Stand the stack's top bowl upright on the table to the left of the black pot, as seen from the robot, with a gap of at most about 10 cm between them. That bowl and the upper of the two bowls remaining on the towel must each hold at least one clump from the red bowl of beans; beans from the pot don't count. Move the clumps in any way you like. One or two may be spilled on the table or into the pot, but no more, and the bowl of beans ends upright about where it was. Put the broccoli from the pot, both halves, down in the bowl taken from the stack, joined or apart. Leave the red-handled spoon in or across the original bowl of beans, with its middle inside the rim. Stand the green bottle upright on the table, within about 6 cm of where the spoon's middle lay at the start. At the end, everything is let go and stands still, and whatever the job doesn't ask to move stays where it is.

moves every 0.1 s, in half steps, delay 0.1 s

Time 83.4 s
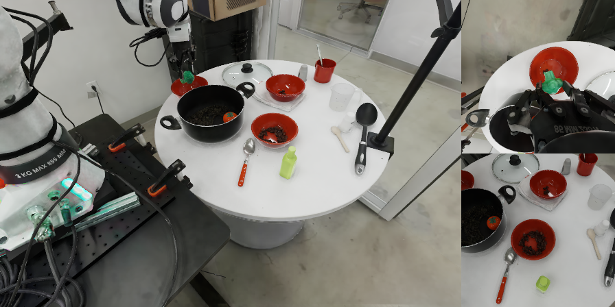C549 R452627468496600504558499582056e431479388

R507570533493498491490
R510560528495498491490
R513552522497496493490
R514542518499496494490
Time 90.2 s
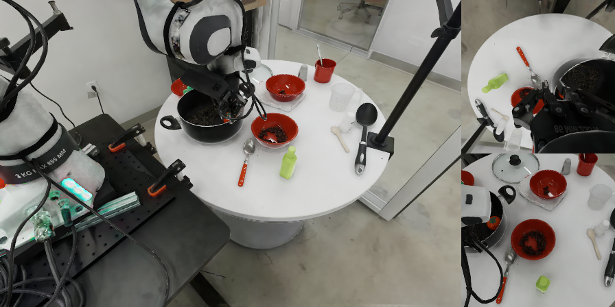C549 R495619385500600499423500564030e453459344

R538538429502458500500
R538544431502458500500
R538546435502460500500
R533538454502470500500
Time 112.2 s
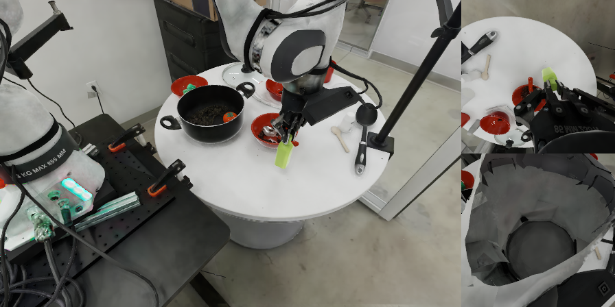C549 R533617362497600500415498448019e467468322

R400496534501504494490
R424496526501504494490
R428510520499502494490
R439518516499502492490
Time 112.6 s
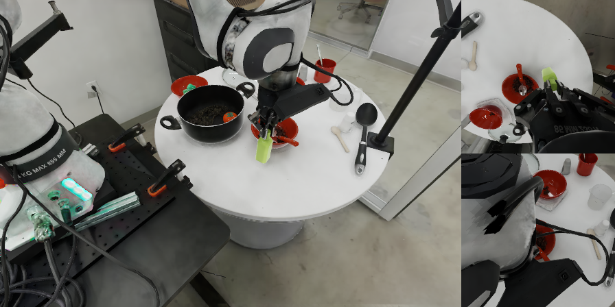C549 R521618367496600501415497448019e464465324

R441526516499502492490
R447524517499502492490
R460526514499502492490
R472524512501502494490
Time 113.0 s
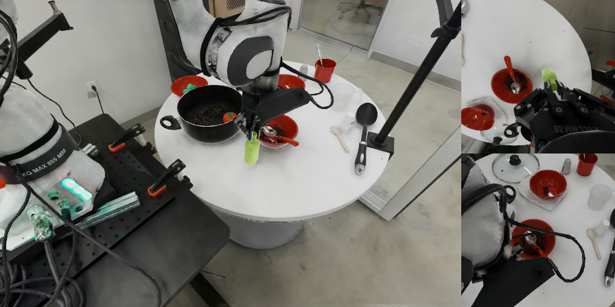C549 R511622370497600500415497448019e463464328

R482524512501502494490
R488524510503502494490
R493520509503502494490
R495520509503502494490
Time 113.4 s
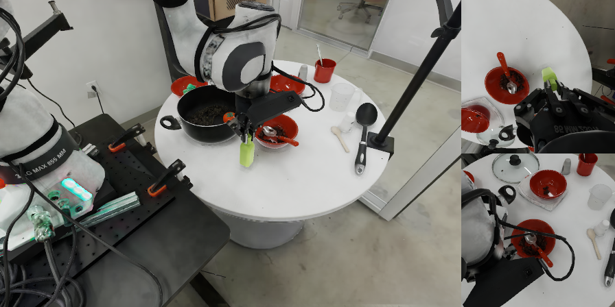C549 R508625370497600499414497448020e464465331

R497520510503502494490
R497520510503502494490
R499518510
R501516510
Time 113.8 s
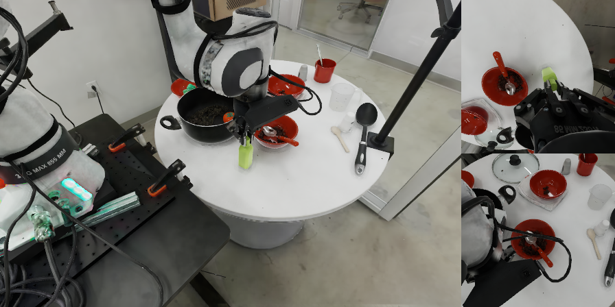C549 R507628370498600499414498448020e465467332

R503512510
R505508511
R507506511
R507506511
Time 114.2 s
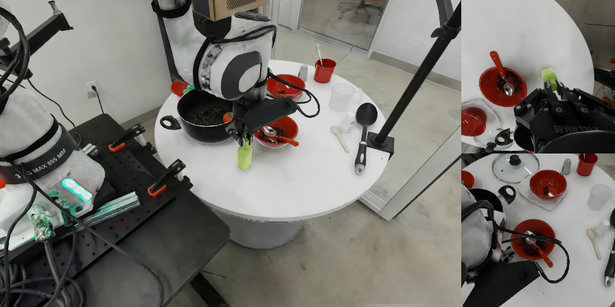C549 R506629370498600499414497449020e466468333

R507506511503502494525
R505506511501502496525
R503504507500502498525
R503502505500500500517
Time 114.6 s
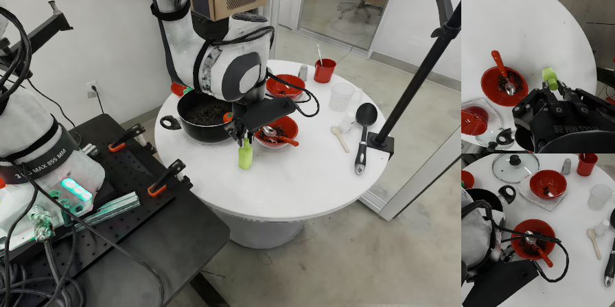C549 R507629371499600500414499449028e466468333

R502500500500500500508
hold
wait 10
R500462500
R502424502
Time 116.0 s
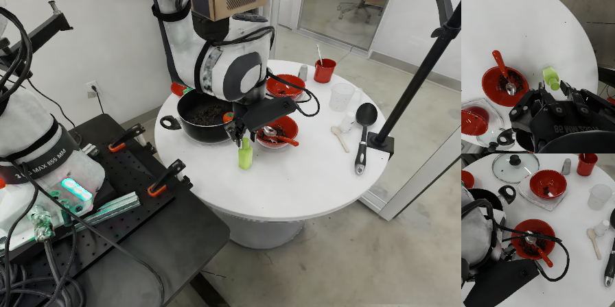C549 R507630372500600500414500449045e466468333

R507390507500500500507
R507366505498498500507
R505356505496498501540
R501356504494496501536
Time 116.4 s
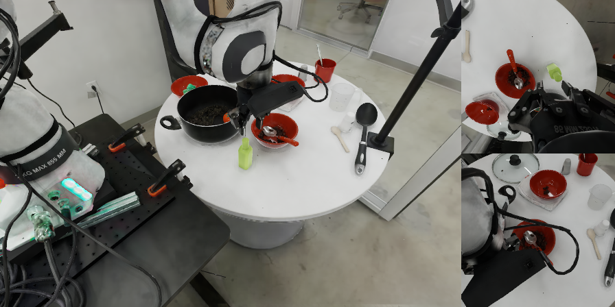C549 R511618375501600503413502451053e461462329

R492396499493496503533
R485436494493496503524
R477472489495496503515
R475490488497498504506
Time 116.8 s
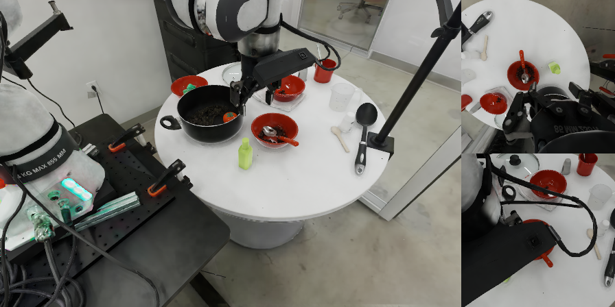C549 R513603376502600501413502450085e450454328

R479496491
R483494494
R488490496
R492490497
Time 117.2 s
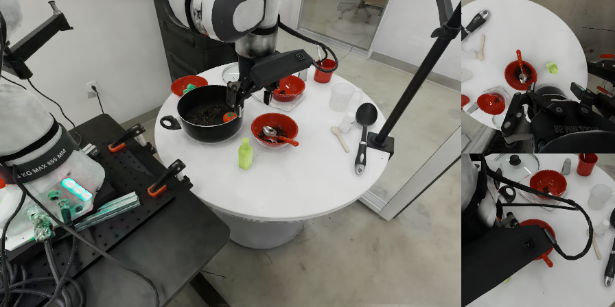C549 R511603375500600501413501450088e449453328

R496492497
R498494498
hold
hold
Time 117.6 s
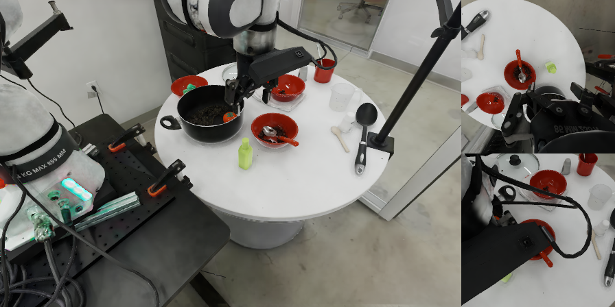C549 R511602375500600500414500449088e448453328

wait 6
R502504502
hold
hold
hold
R502504502
hold
hold
hold
R504500503
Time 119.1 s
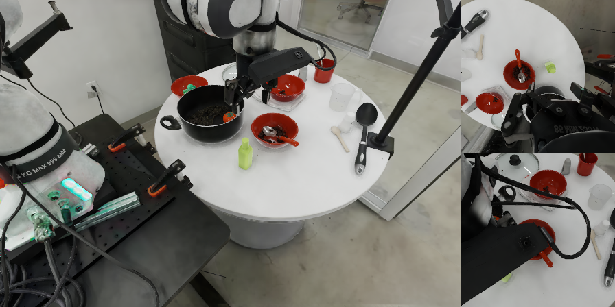C549 R510602375500600500414500449088e448452328

R504500503
R504498501
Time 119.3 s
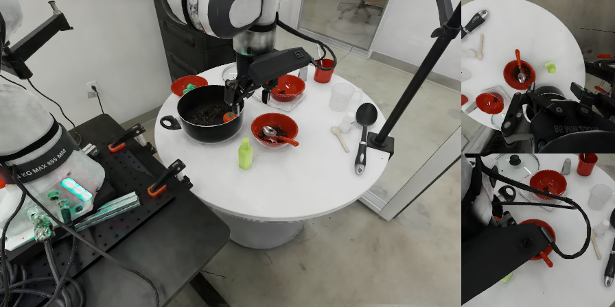C549 R510602375500600500414500449088e448453328

done
